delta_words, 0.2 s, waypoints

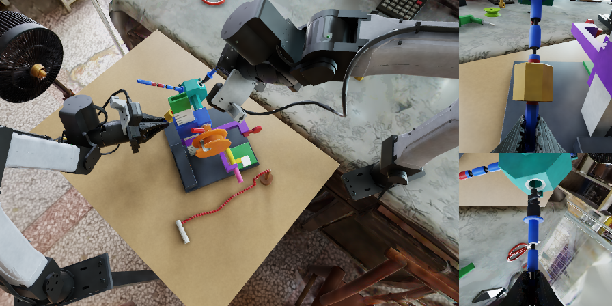R -17 462 379, -51 65 57, -74 -67 10, 7. L -177 633 333, 92 21 32, 33 -3 -94, 8. Camera 709, -2 93 37, 100 2 0

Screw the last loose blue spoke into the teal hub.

R left 5 down 6 near 1 tipaway 0 close 7 L right 1 up 2 away 2 tipaway 1 close 3
